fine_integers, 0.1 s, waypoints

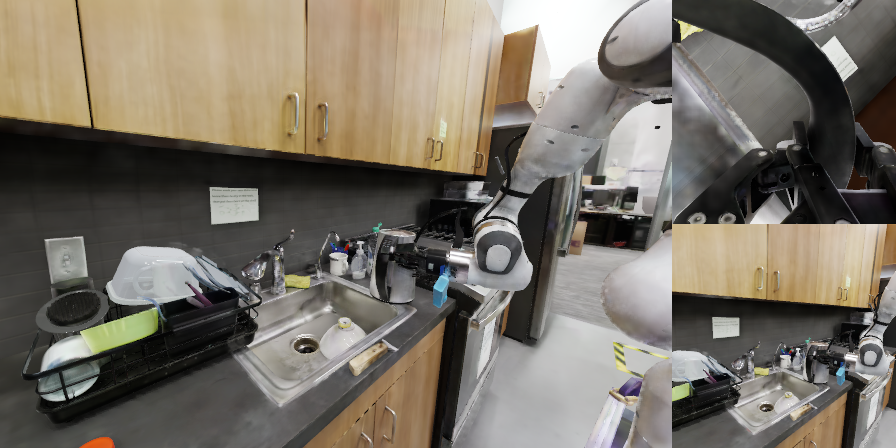R 556 -14 347, 88 47 1, -36 66 66, 35. Camera 60 539 558, 79 -58 -17, -59 -81 3
55601,-1404,34721,1892,16342,9493,3522

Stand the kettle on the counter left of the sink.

53859,2476,35413,1504,16390,9365,49
